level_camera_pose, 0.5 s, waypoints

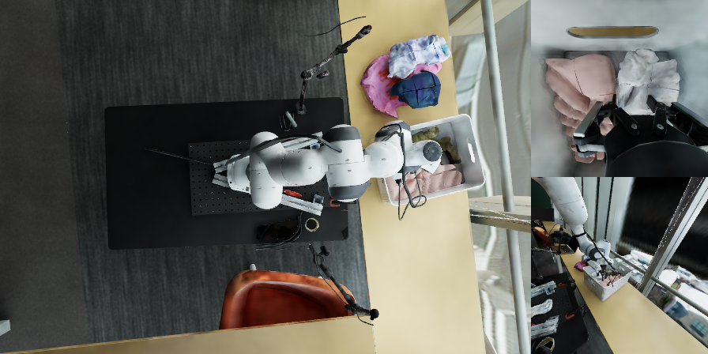R 568 1941 116, 0 100 1, -21 -1 98, 70. Camera 2008, 1 100 2, 100 -1 0
R642985279500600501479499598070

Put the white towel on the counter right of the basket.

R644991279500600500479500598030
